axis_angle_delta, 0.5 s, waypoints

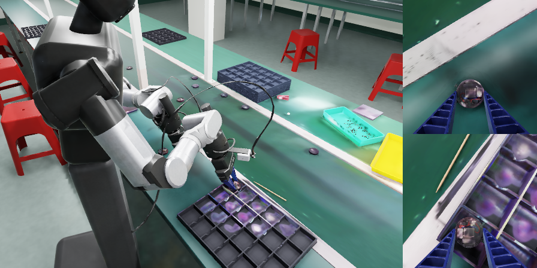R 415 -163 27, 43 -27 -86, -53 -85 0, 41. L 292 66 20, 40 -7 -91, -18 -98 0, 41. Camera 82 -803 788, 24 76 -60, 95 -30 0

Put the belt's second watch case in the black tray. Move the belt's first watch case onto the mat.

right position: -0.1 0.1 -0.5; rotation: 0.28 0.96 0.06 0.5; gripper: 5.6
left position: -0.1 0.1 -0.4; rotation: 0.25 0.83 0.50 0.4; gripper: 5.3
